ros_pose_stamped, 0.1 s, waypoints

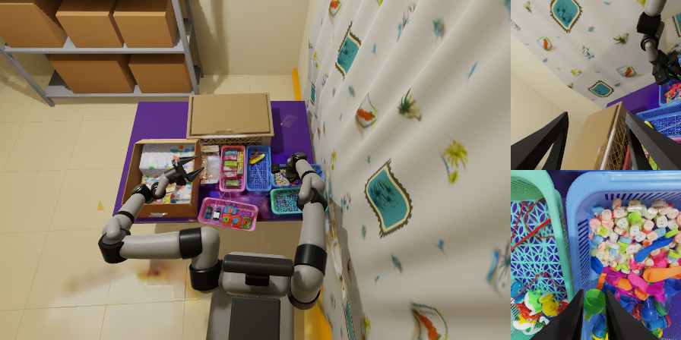R 522 -142 74, -15 -1 -99, 99 9 -15, 19. L 414 265 362, 55 -83 8, -54 -42 -73, 52. Camera -118 8 1329, 48 2 -88, 9 -100 2
right_pose: {position: {x: 0.5215, y: -0.1422, z: 0.0742}, orientation: {x: -0.673, y: -0.736, z: 0.052, w: 0.052}}
right_gripper: {position: 0.0194}
left_pose: {position: {x: 0.4139, y: 0.2646, z: 0.3615}, orientation: {x: 0.421, y: -0.533, z: 0.732, w: 0.061}}
left_gripper: {position: 0.0516}

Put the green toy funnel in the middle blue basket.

right_pose: {position: {x: 0.5121, y: -0.0542, z: 0.0871}, orientation: {x: -0.712, y: -0.702, z: 0.020, w: 0.016}}
right_gripper: {position: 0.0137}
left_pose: {position: {x: 0.4148, y: 0.2656, z: 0.3615}, orientation: {x: 0.422, y: -0.533, z: 0.731, w: 0.060}}
